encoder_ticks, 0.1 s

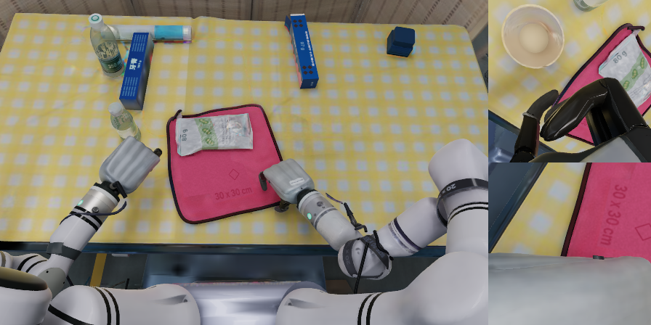R joints 49 -99 -10 -104 -45 74 -45, 278 -81 34, -21 35 -91, 87 50 -1, 48, tips -15 94 125, -26 134 137, -30 87 92, -42 91 72, -59 88 68. L joints -18 -88 1 -94 90 70 61, 320 214 107, 27 -13 -96, 76 -58 29, 29, tips 5 94 117, 25 119 137, 32 81 94, 39 80 74, 53 87 60. Camera 12 13 855, 40 -3 -92, 1 -100 4
2611,916,1937,863,1537,2895,1533,48,-15,94,125,-26,134,137,-30,87,92,-42,91,72,-59,88,68,1844,1048,2057,975,3075,2850,2737,29,5,94,117,25,119,137,32,81,94,39,80,74,53,87,60

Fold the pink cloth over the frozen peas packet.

2607,918,1930,865,1527,2893,1536,45,-15,94,125,-26,134,137,-30,87,92,-42,91,72,-59,88,68,1846,1048,2058,972,3077,2852,2738,29,5,94,117,25,119,137,32,81,94,39,80,74,53,87,60
